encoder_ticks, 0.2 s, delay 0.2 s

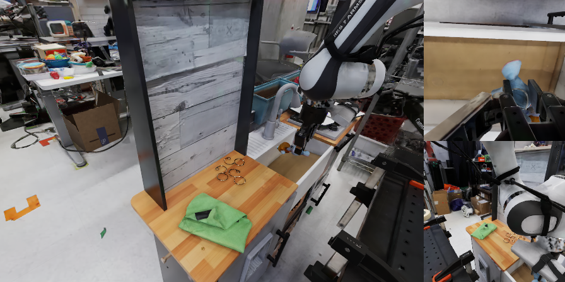R joints -17 56 -5 -103 14 159 -38, 561 -227 48, 0 2 -100, -10 100 2, 25. Camera 366 390 449, 59 -58 -56, -68 -73 4
1857,2683,1995,874,2202,3857,1620,25

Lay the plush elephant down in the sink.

1820,2856,2023,987,2170,3996,1535,0
